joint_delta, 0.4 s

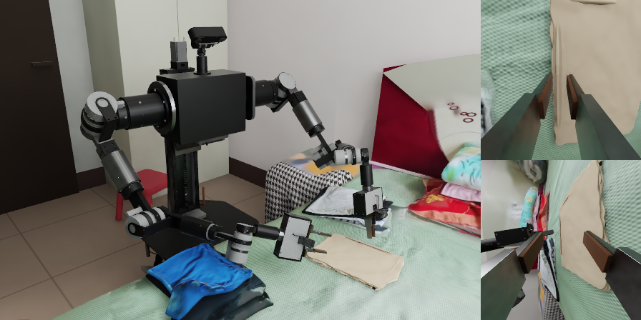R joints 134 -98 -109 -48 70 48 7, 713 38 100, 42 85 -32, 7 -39 -92, 50. L joints -133 -86 139 -77 -26 87 -53, 746 266 62, 28 -10 -96, 9 -99 13, 17. Torso joints 328. Base. Camera 1386 -880 798, -73 60 -34, 64 77 0

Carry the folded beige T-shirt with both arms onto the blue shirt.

R500500499500501499501499 L512498513510528477491499 B500500500
